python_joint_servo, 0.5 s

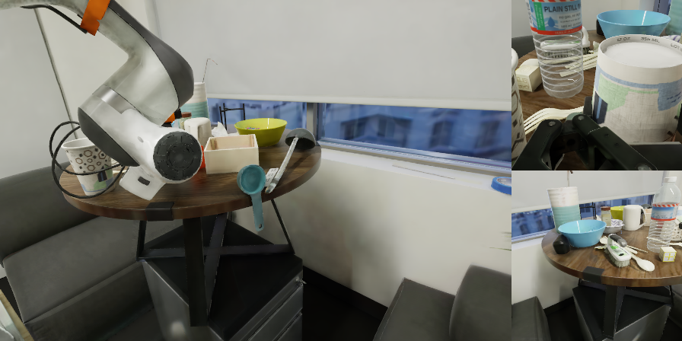R joints 13 -10 -47 -151 69 101 38, 423 7 54, 39 89 -23, 91 -41 0, 72. Camera 72 -587 246, 74 55 -37, 58 -81 -5
arm.servo_j([0.219, -0.178, -0.820, -2.636, 1.210, 1.771, 0.663])
arm.gripper.move(0.072)

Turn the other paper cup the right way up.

arm.servo_j([0.216, -0.149, -0.816, -2.617, 1.206, 1.754, 0.658])
